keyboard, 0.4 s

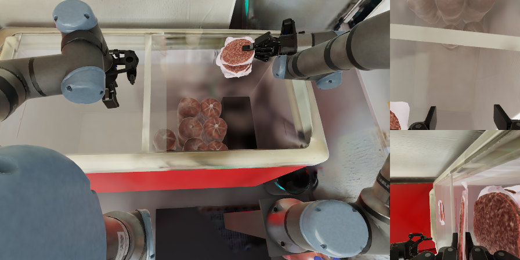R 235 659 573, -96 27 7, 27 96 -3, 11. L -209 660 362, 0 100 -1, 17 -1 -99, 70. Camera 722, 7 93 36, 100 -7 0

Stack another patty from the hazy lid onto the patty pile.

R> f12 w1 l2 L> x1
